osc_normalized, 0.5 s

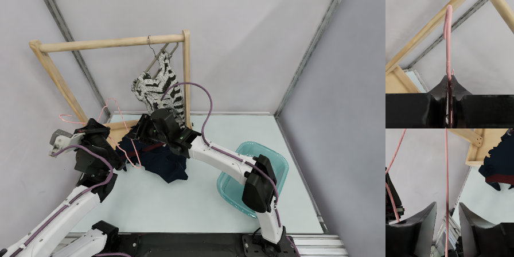R 316 226 310, 49 82 -29, 33 -48 -81, 33. L 307 352 394, 68 70 23, 32 -56 76, 3. Camera -111 -7 825, 67 0 -74, 1 -100 0

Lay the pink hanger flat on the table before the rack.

[0.034, 0.064, -0.029, -0.009, 0.002, 0.021, 0.20, 0.000, 0.000, 0.000, 0.000, 0.000, 0.000, 1.00]
